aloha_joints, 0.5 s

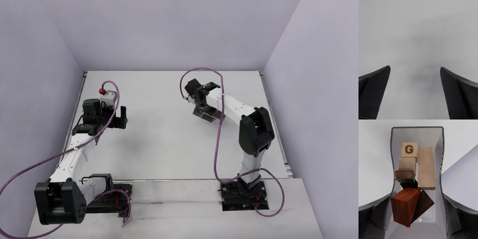R joints 33 107 88 -62 32 -28, 351 -205 145, 39 -38 -84, 74 -42 53, 79. L joints 1 60 40 -19 12 6, 306 277 154, 76 -20 -61, -22 -97 5, 91. Camera -177 15 940, 51 -4 -86, -2 -100 3
[0.009, 1.044, 0.703, -0.328, 0.213, 0.102, 1.00, 0.568, 1.871, 1.530, -1.082, 0.553, -0.484, 0.87]

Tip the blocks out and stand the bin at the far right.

[0.009, 1.044, 0.703, -0.328, 0.213, 0.102, 1.00, 0.623, 1.970, 1.571, -1.287, 0.899, -0.566, 0.43]
